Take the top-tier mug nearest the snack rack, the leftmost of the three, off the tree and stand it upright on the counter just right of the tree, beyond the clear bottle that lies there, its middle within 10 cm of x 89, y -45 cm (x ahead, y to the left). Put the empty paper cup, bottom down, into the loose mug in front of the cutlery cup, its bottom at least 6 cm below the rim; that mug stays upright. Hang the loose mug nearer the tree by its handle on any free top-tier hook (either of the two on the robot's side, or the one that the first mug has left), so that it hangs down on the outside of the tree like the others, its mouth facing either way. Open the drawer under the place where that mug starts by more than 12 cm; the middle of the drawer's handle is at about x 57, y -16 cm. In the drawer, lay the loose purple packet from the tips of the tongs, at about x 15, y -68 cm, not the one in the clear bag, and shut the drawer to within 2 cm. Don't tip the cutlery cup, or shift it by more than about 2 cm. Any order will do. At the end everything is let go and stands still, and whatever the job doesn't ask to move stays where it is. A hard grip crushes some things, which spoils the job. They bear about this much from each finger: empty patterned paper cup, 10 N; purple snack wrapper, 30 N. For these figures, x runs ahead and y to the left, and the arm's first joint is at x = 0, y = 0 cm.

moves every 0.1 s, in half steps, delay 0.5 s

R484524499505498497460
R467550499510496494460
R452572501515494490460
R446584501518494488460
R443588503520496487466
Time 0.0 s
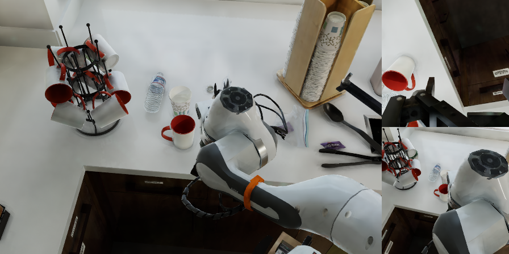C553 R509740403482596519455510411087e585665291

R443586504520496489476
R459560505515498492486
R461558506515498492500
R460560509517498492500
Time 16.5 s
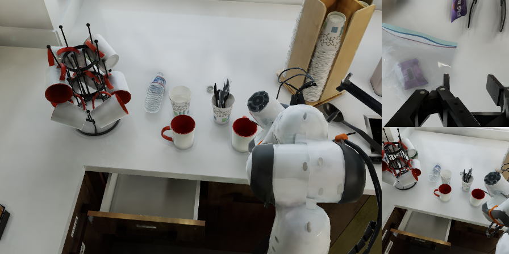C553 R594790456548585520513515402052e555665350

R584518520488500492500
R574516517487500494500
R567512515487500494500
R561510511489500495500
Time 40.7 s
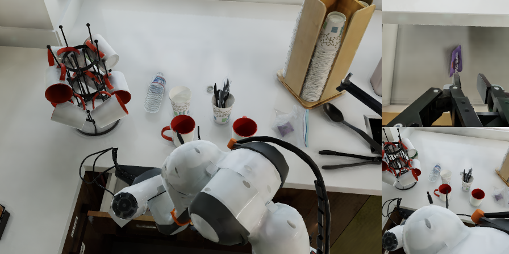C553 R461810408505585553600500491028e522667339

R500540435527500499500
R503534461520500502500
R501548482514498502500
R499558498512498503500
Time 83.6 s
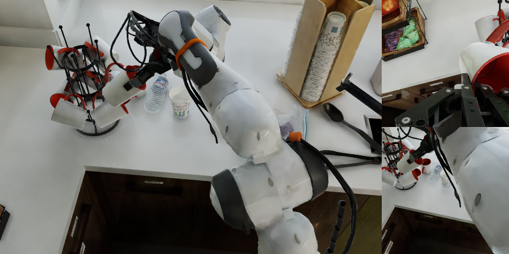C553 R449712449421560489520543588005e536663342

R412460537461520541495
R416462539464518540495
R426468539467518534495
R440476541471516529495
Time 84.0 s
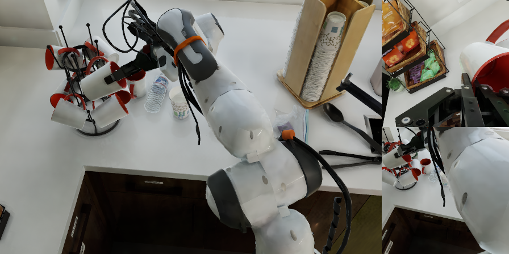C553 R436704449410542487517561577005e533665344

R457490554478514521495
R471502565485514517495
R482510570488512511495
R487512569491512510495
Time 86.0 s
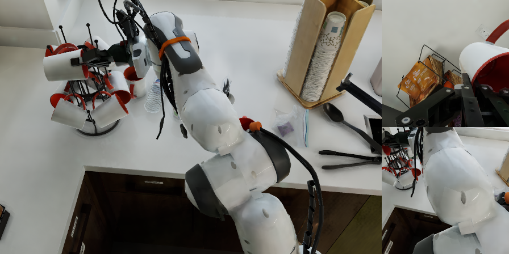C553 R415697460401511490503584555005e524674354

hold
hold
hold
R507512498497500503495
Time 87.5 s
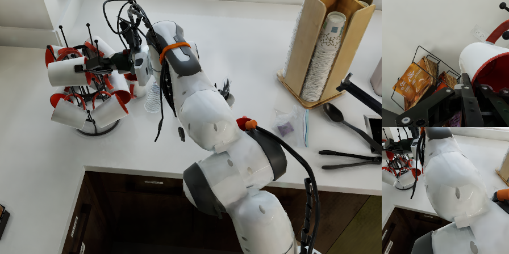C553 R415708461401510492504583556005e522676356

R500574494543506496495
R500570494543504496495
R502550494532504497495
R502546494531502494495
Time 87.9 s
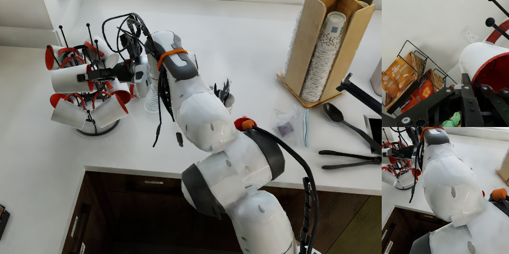C553 R415718461401512496506574567005e521676356

R503540497531502494495
R503538497530502496495
R502530494522502496495
R502530494520502497495
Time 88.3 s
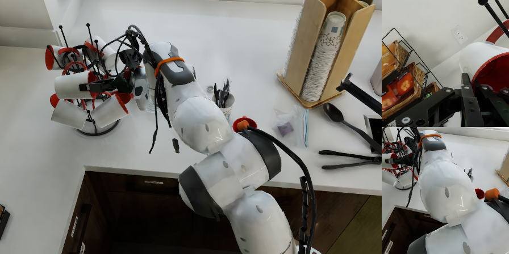C553 R414728461401515500509560580005e520677356

R502526494520502497495
R502526494520502497495
R504528495520502495495
R504528495520502495495
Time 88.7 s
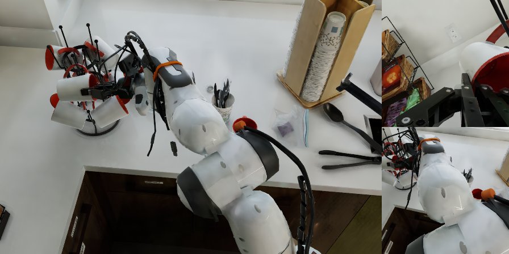C553 R414733461401517503511550586005e519677356

R502526494518502497495
R502520494513502498495
R502514494509502498495
R502510494507502498495
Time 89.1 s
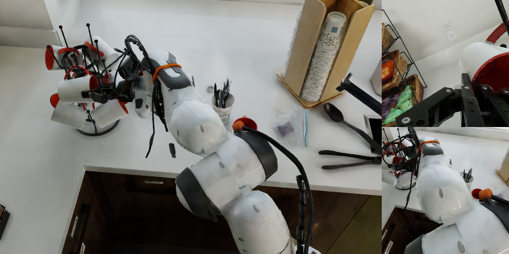C553 R414736462402517505512543589005e519678356

R504508493507500498495
R504508493507500498495
R504508493507500498495
R504506495
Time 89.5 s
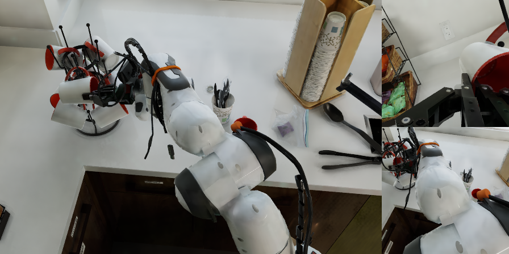C553 R414738462402518506513539591005e518678356

R504502495
R504500495
R503496497
R505496497
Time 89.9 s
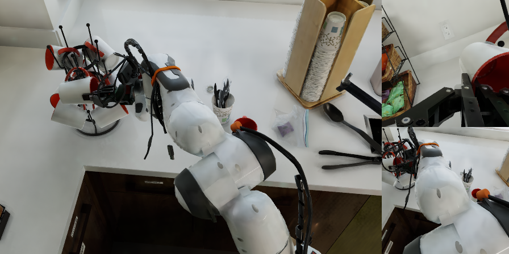C553 R414738462402518507513537592005e518678356

R502494499
R502494499
R501496498
hold
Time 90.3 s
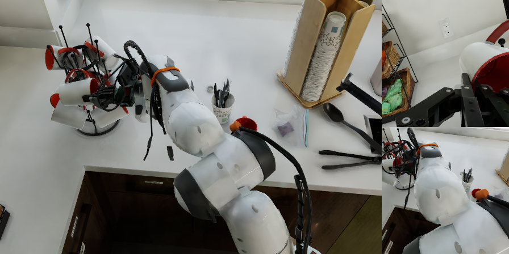C553 R414740461402519507513536592005e518678355

hold
hold
hold
R500502500500500500520
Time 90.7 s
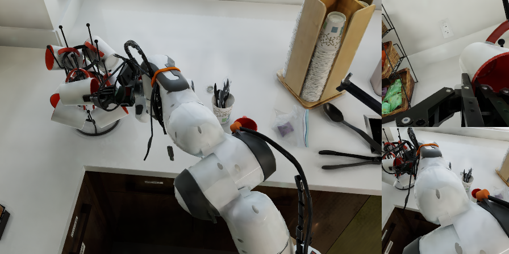C553 R414739461402519507513535593005e518678355

R500502500500500500520
R500502500500500500519
R501506498500500500510
R499510498
R499512498
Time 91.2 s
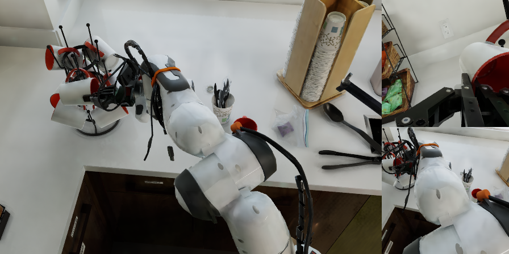C553 R414739461402519507513536592005e518677355

R520508495
R540502497
R561494497
R574486494501498498500
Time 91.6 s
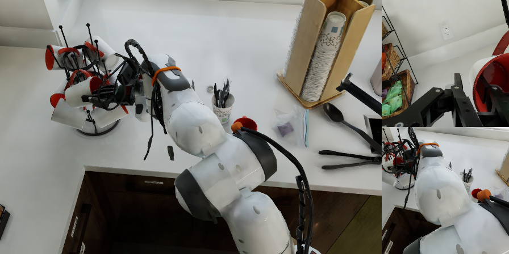C553 R414738461402518508514535592024e518677355

R577486491504494493500
R577492485506488487500
R573502483512484479500
R569510484514480473500
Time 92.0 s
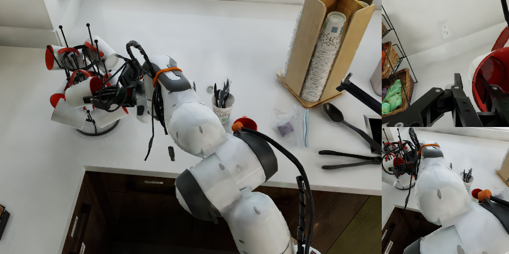C553 R417739461402519509515535592024e520676354

R564518487518478466500
R561524490522476460500
R560526494525476457540
R559526498525476455540
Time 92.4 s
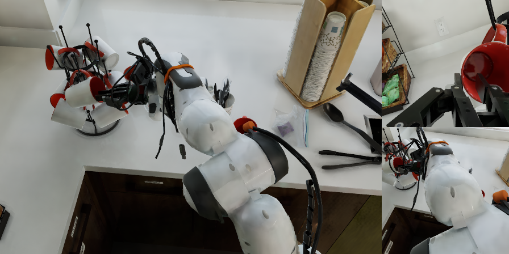C553 R428737462403523509516531594024e523673352

R555526503528478454540
R554526509528478452540
R552528513528480452540
R554528515529480450532
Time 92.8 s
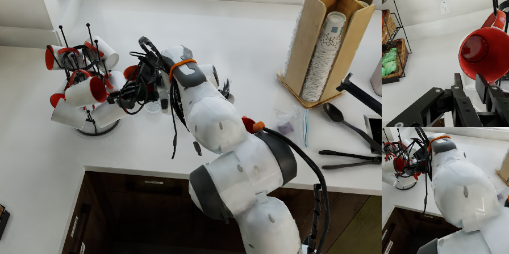C553 R437740460408540503511519598027e526671351

R553528517531480451523
R555528520531480451514
R554528524530480452505
R553528525530480452500
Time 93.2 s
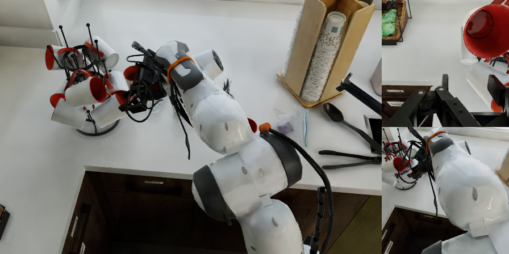C553 R445744459419558499502504600064e528669349

R552530529531480451500
R549530531531480451500
R546530534531480451500
R546532536531480451500
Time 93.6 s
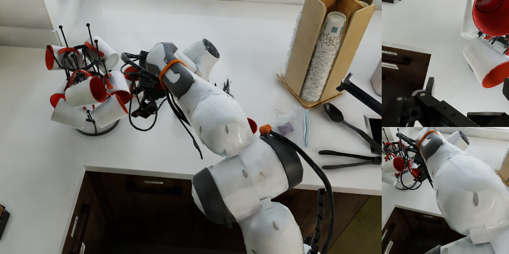C553 R453749459434575501491491599087e527668347

R546536542533480451500
R546540544533480451500
R543546547531480451500
R542546549531480451500
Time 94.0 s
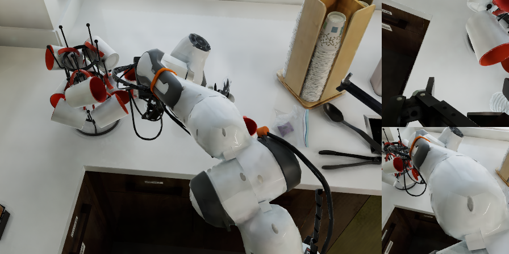C553 R459753461451587506478481596087e526668346

R542546551531480449500
R539544553533480449500
R539544555533480449500
R537542554533482449500
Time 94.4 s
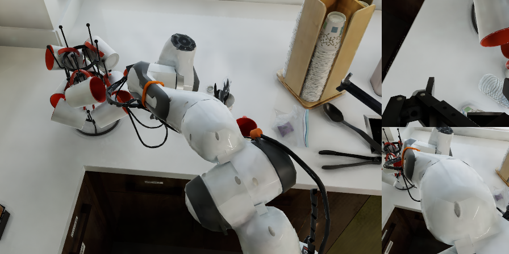C553 R465757465470594516463474589087e523669345

R537540554533482449500
R536538556533482451500
R535538554533484451500
R533538553533484451500
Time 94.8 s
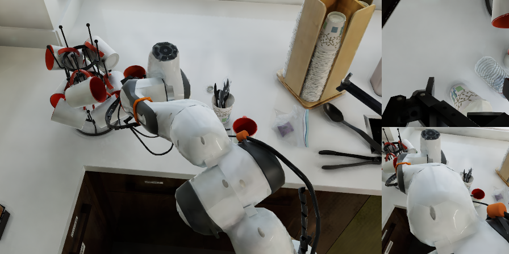C553 R470764470489596527448471580087e518671344

R529540552535484452500
R525540551535482450500
R521542550535482450500
R517542549535482450500
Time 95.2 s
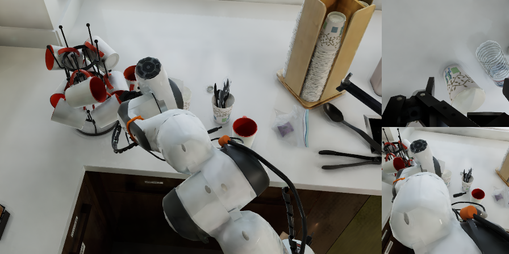C553 R475770475507591540433474570087e510675343

R514540546534482454500
R509536542533484457500
R506528537529486463500
R503516532522490473500
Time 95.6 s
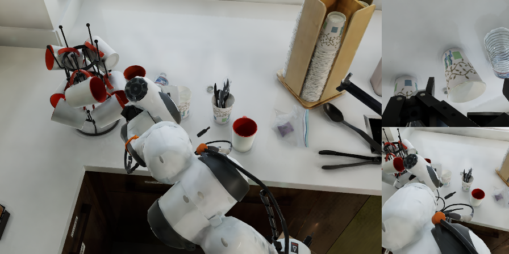C553 R479777480521582553422481560087e501682342

R500512529519490476500
R501508527516490480500
R501508525516490480500
R500512523516490480500
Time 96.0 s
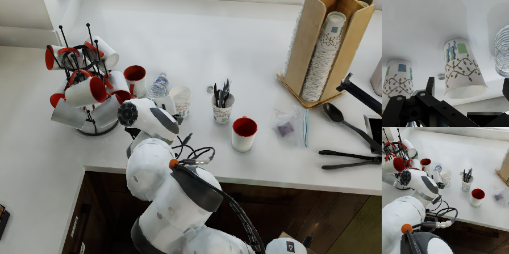C553 R482783483531569565415490551087e491692339

R498514522517490478500
R498516520516492480500
R497512518513494485500
R496506515510496488500
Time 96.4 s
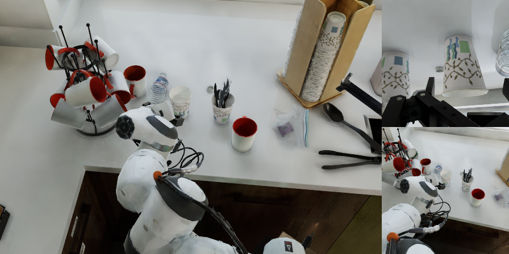C553 R483785485534562570412495548087e486700337

R494502515509496492500
R492498514506496493500
R490498514506496493500
R490500512506496493500
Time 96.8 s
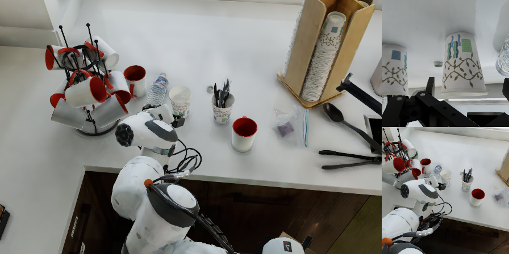C553 R483788487536557574411499545087e483704336

R490500512505496495500
R493502510
R496502507
R496500505
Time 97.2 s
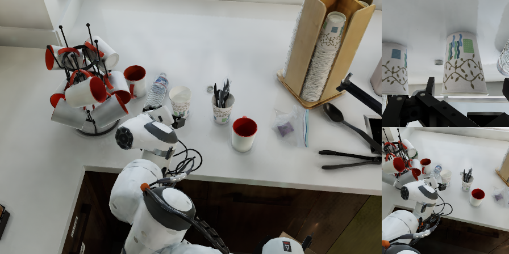C553 R484788487537555575410500545087e482707336

hold
hold
hold
hold
